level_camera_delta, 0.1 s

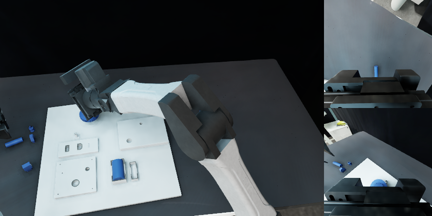R -230 651 546, -60 62 51, 65 0 76, 30. L -455 644 460, -15 99 2, -48 -8 88, 33. Camera 707, 0 76 65, 100 0 0

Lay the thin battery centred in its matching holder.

R499508500500500500471 L501503499499500499499
